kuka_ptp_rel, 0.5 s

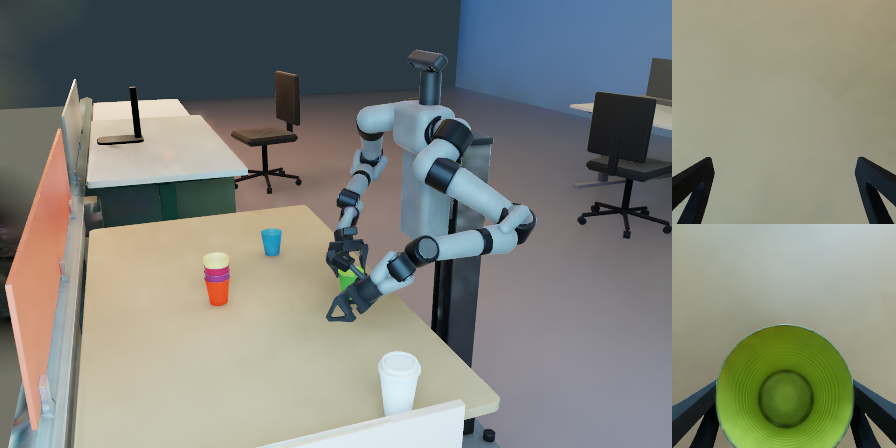R joints 10 57 -47 -139 -7 28 -31, 278 42 118, 8 76 -64, 99 -11 -2, 76. L joints 43 56 45 -128 27 26 -58, 410 340 171, 53 -53 -67, -71 -71 0, 89. Torso joints 699. Base. Camera 818 1576 863, -29 -89 -34, -95 31 0

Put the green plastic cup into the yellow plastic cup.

R: PTP_REL {A1 -10.81, A2 3.36, A3 10.00, A4 -6.70, A5 23.66, A6 11.05, A7 7.00}
R: GRIP(69.4)
